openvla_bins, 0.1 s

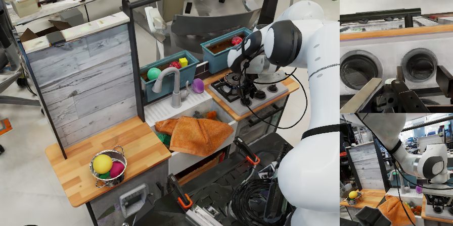R 332 -65 1377, -1 69 73, -88 35 -33, 46. Camera 992, 0 -69 -72

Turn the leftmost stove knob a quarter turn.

128 128 128 128 128 128 134
